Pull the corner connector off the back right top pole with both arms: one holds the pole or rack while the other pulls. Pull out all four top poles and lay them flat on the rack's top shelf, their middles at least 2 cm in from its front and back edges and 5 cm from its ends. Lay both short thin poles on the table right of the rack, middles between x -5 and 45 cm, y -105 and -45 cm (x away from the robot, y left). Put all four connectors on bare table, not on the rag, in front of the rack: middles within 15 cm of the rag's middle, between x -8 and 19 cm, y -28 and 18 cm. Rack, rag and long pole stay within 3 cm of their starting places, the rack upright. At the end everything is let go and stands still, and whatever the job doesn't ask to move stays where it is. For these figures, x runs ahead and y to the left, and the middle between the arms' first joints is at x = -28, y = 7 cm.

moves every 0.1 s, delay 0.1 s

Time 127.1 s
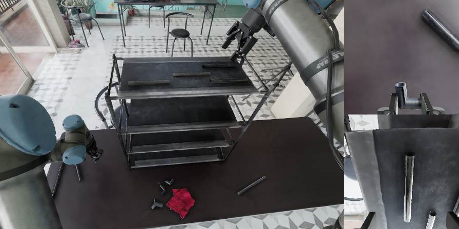C549 R558586408458590495513500401087 L413722361500600500404500529032

L594487401
L570489413
L542492440
L517496472
L504499494
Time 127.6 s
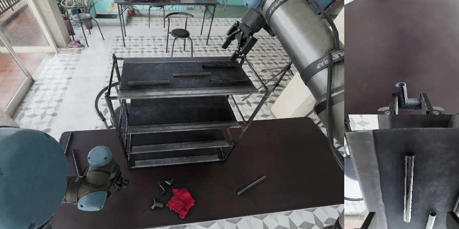C549 R558586408458590495513500401087 L447717324500600500404500529032

hold
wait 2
L505501504
L522503514
L549507526500502500490
L578510535500503500490
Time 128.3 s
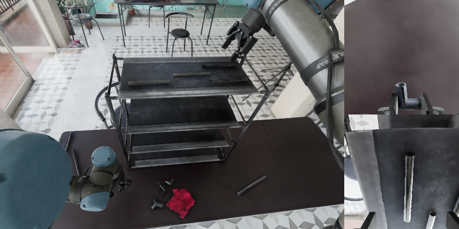C549 R558586408458590495513500401087 L452717326500600500404500529032

L604513534499504500490
L626514525499504500490
L642515509500505500490
L648515491500505500490
L642515475500504500490
